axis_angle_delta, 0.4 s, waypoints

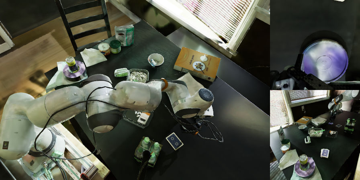R 595 -467 43, 0 3 -100, 10 99 3, 88. Camera 82 -510 1086, 40 34 -85, 64 -76 0

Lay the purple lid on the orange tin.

position: 0.1 -1.3 -0.9; rotation: -0.77 0.01 0.64 1.8
